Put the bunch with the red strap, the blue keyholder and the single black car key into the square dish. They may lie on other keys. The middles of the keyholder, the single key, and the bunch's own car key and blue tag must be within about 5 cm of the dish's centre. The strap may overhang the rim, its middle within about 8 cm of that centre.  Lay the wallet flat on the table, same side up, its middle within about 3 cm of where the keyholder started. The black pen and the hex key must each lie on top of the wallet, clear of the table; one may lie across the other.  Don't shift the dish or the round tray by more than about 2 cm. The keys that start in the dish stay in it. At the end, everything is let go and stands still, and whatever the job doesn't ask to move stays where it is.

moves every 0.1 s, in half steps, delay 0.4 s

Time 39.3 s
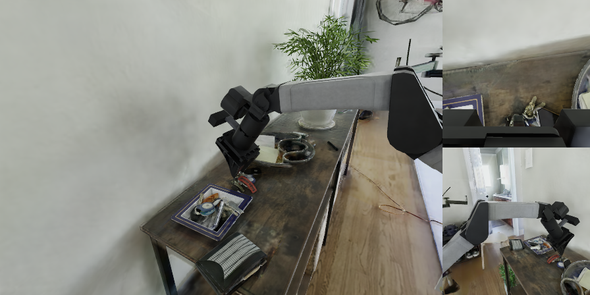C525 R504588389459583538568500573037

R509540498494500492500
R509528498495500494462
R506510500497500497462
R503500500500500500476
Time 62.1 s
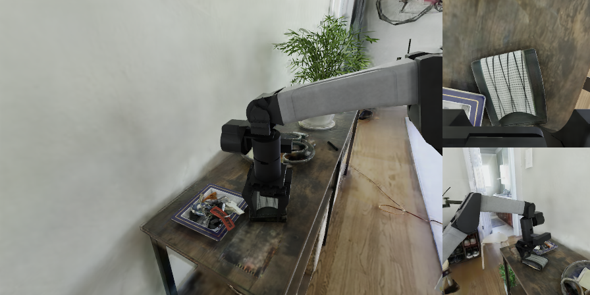C525 R519594350509598516594497466051

R531512565518494490500
R533512567521496490500
R531512568521496490500
R531512565519498492500
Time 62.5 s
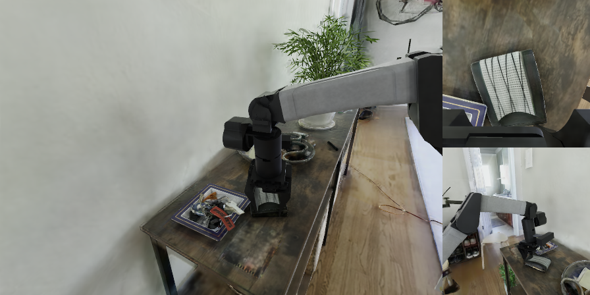C525 R520594354509598519596497471051

R529512559516500491500
R527512553516502491500
R526512549516504491500
R525512545515504493500
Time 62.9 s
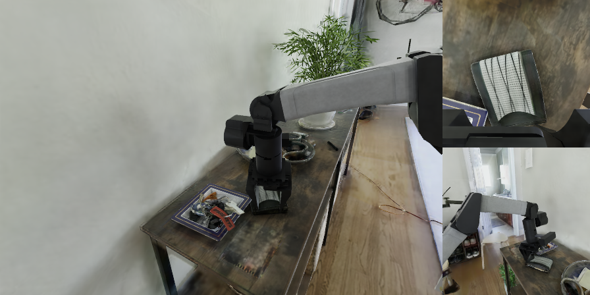C525 R521594356509597521597497475051

R523512543515504493500
R524512540514506491500
R523512536512506492500
R519512526509504492500
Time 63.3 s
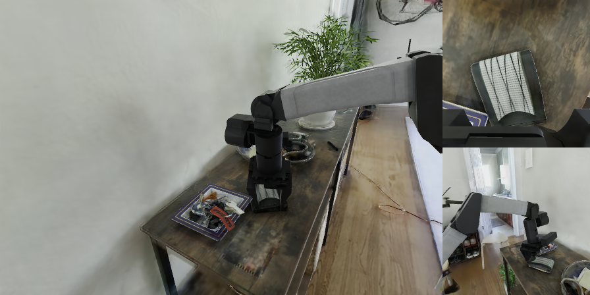C525 R522594358508597522597497477051

R514512517506502492500
R513512510505502493500
R512512505502502493500
R510512502500502494500
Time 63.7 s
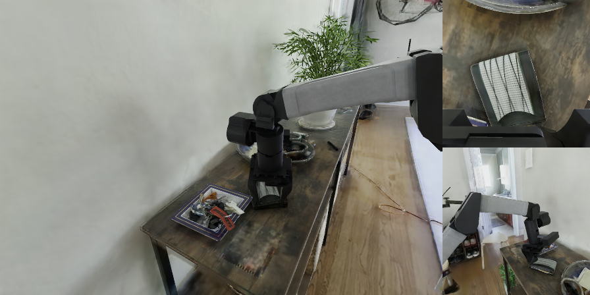C525 R523594362509596526597498475051

R510512499499502493500
R510512499498502494500
R509512498
R509512495496500495500
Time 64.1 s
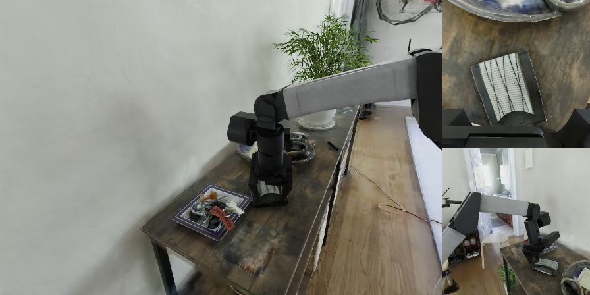C525 R524594363509595528597498475051

R508512494496500495500
R506510492496500495500
R506510492496500495500
R505510490496500495500
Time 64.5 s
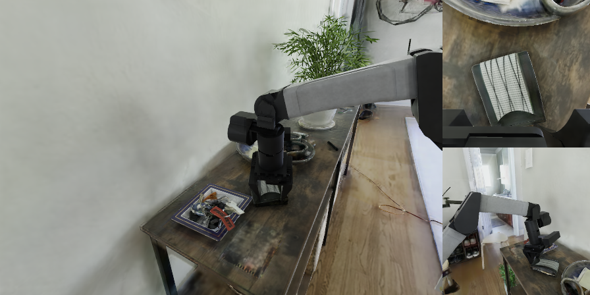C525 R524594364510595529597498474051

R505510490
R504510492
R498476488500500503500
R491442484503500510500
R487402472508500519500
R480364461514498525500
R487338463516498534500
R473354465511496538500
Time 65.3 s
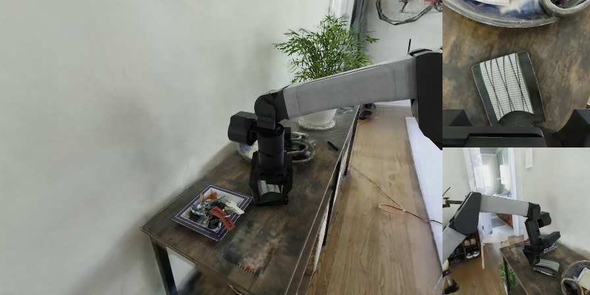C525 R524594364510595530597498474051

R477356467511494541500
R497392481507496533500
R520418493506500526500
R518430500504500523500
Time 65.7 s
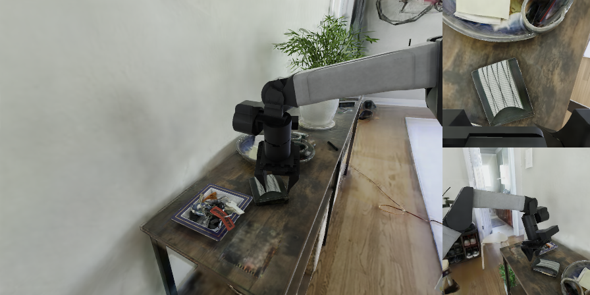C525 R528584365511593536596500471051

R522442513505500522500
R519452516504498520500
R524462513504496517500
R524462522504496517500
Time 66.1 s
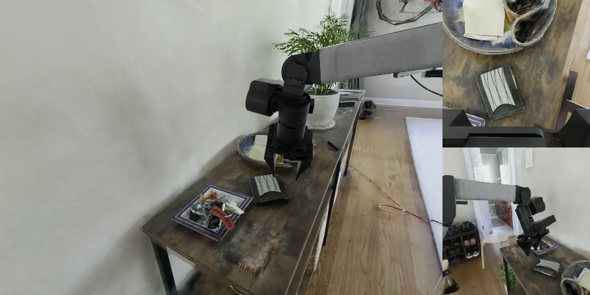C525 R534576366509591540595504468051

R520462530507496518500
R515462537507496518500
R511454543510496521500
R509446550512496524500
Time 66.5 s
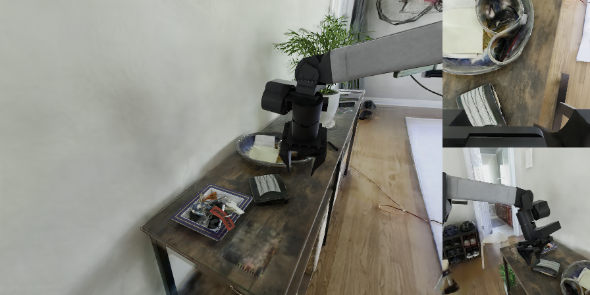C525 R546578372516590540593500462051

R504442551514496525500
R502440556516496525500
R499440558516494525500
R495440559518494524500
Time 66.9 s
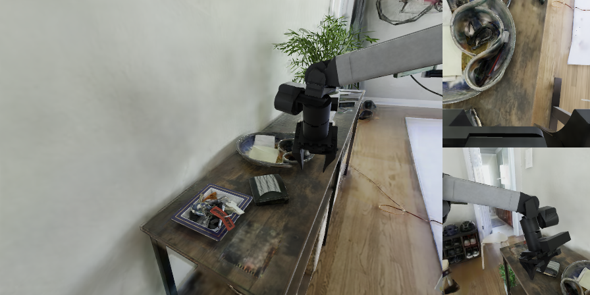C525 R557581381522589539590496457051

R495442562518494524500
R493444569519494523500
R487446571519492523500
R482452581519492523500
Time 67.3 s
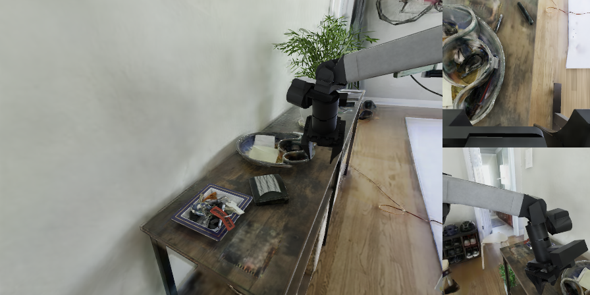C525 R566581391525588541588498452051

R479462583520492520500
R478464582520492520500
R475468584520494520487
R470468588520494520487
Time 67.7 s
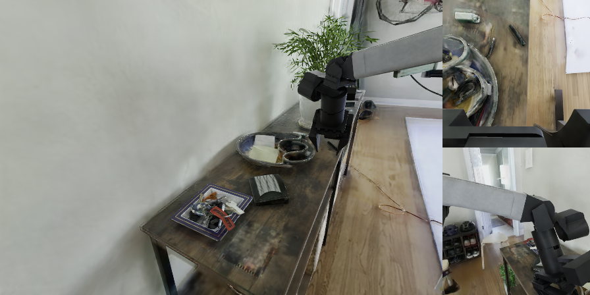C525 R575579401527586544585501447051

R467466591521494519495
R463468586521492519494
R458468575518492519486
R453466566518492519500
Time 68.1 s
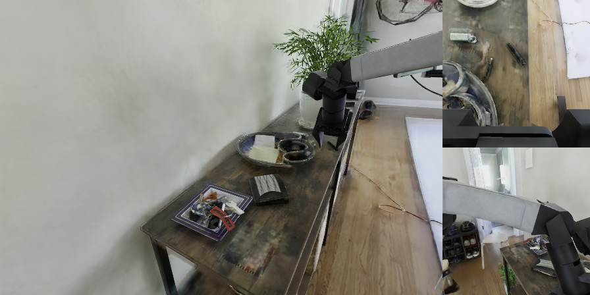C525 R581582413529584546583502444037

R451462557518490519505
R450458543516488518500
R449456538516488518493
R447454537516488518494
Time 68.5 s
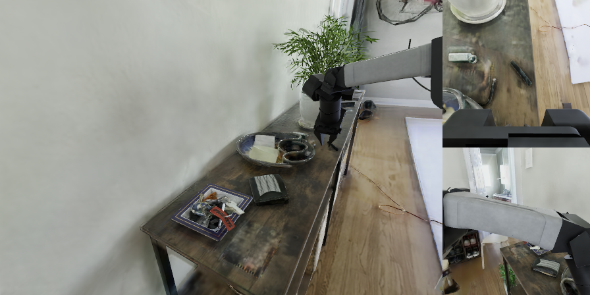C525 R584586426532581549580504440024

R446454532514488520500
R446456530514488520500
R448456528513488518500
R448456528513488518500
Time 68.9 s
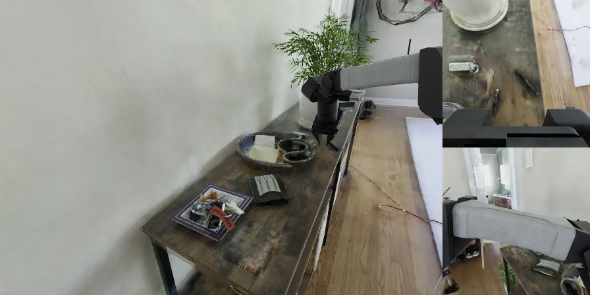C525 R585588431533580550579506439019

R447454527513488518500
R448454516510486518500
R447452508510486518500
R446450507510486518500
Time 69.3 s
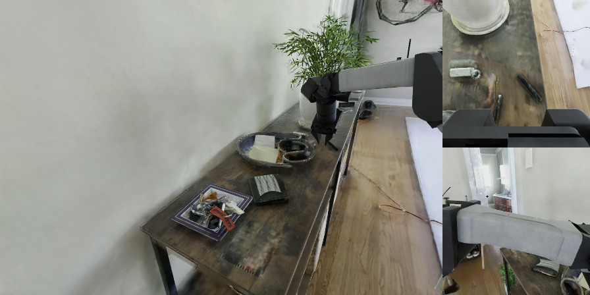C525 R586589435533579551578507438021

R444450505510486518500
R444450505510486518500
R447452506510486518500
R453454506509488516500
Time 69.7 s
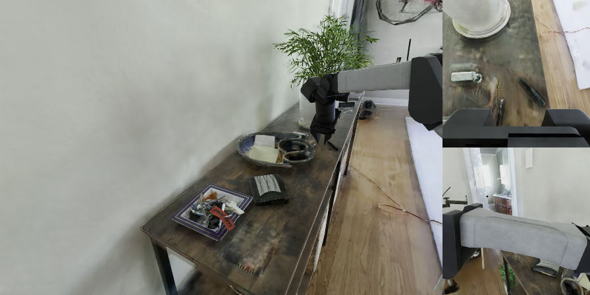C525 R586589436534578552578508438021

R460456505509490514500
R470460505508492512500
R484470503505496506500
R497486503
R506504500
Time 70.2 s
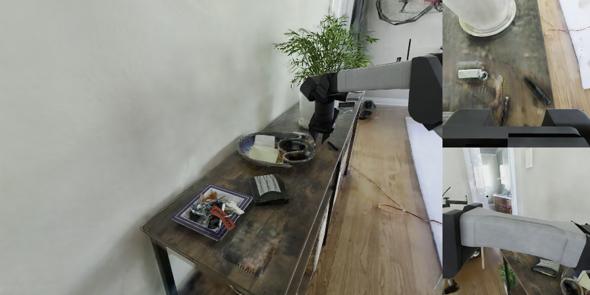C525 R583588437529579554580511441021

R507514496
R508516494
R508516494
R506514495
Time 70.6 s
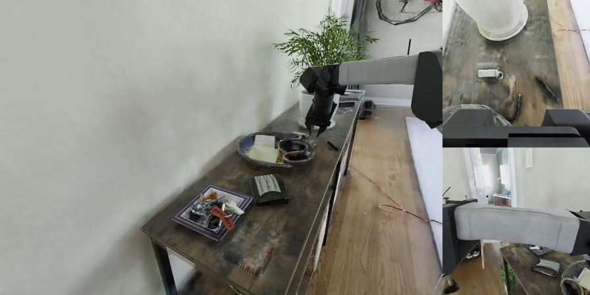C525 R579581438524578558581518444021

R506514495
R506514495
R506514495
R505514493
R503512495
R503510497
R504506499
R503506500
R503504500
R500504500
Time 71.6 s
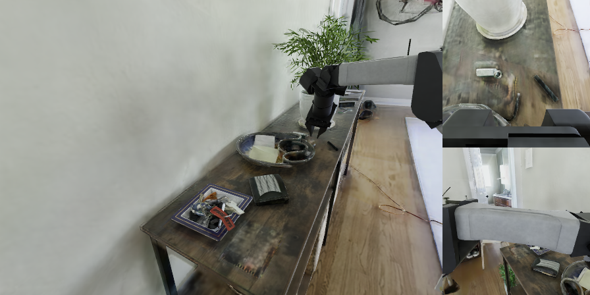C525 R579582437524578557581517444021

R500504500
R500504500
R501504502
R501504502
R498504501
R498504501
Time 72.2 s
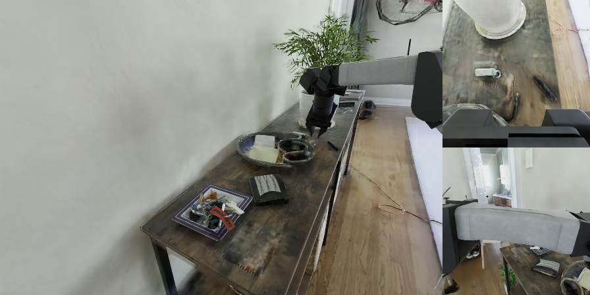C525 R580582437525578557581516443021

R498504501
hold
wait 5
R507512520
R517528538503496500500
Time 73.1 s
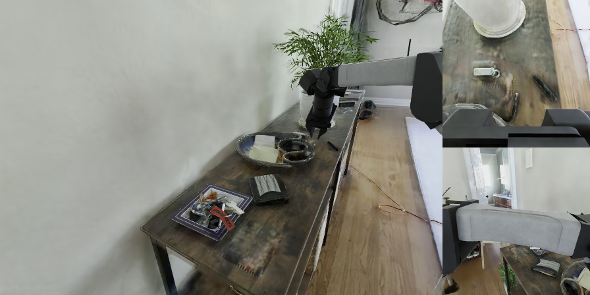C525 R580583437525579556581515443021

R514526535
R521530537
R519520541505496503500
R513512547508494504500
R508508540507494505500
R503510534507494505500
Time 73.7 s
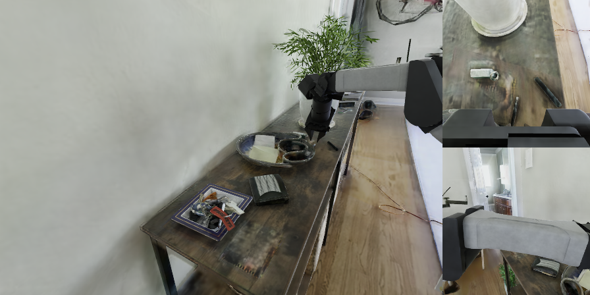C525 R581588440526579556581513444021

R499510527504494505500
R498510520502496506500
R499506517502496506500
R499506511
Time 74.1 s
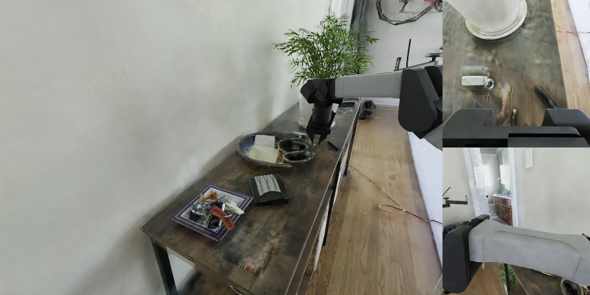C525 R584592445526578556582513444021

R501506510501498504500
R499510511
R501514510
R501510510
